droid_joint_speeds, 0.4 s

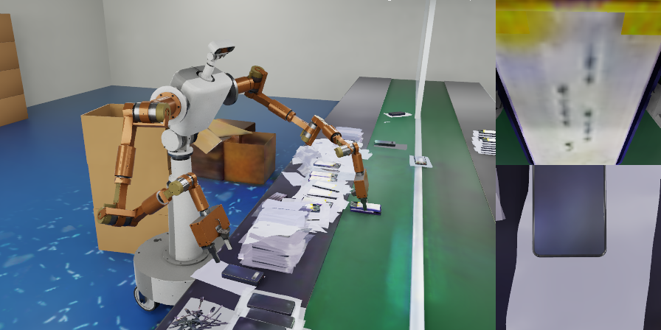R joints 122 -65 -56 -113 33 102 -5, 612 -537 89, 42 4 -91, 9 -100 0, 84. L joints -5 78 -23 -42 -53 72 121, 902 235 25, 25 5 -97, -20 98 -1, 63. Base. Camera 1343 -1642 896, -47 82 -34, 87 50 0

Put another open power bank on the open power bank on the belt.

[0.00, 0.00, 0.00, 0.00, 0.00, 0.00, 0.00, 0.00, 0.00, 0.01, 0.00, 0.02, 0.00, -0.02, 0.00, 0.07, 0.000, 0.000, 0.000]
